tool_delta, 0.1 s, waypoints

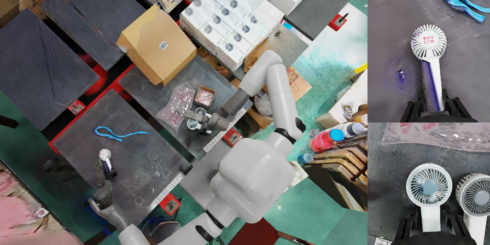R 87 1336 261, -26 96 10, 36 0 93, 44. L -400 1338 30, -18 85 50, 94 0 35, 28. Camera 1357, 0 98 21, 100 0 0

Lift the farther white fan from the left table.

R504499490500499500501 L505500491500500500488
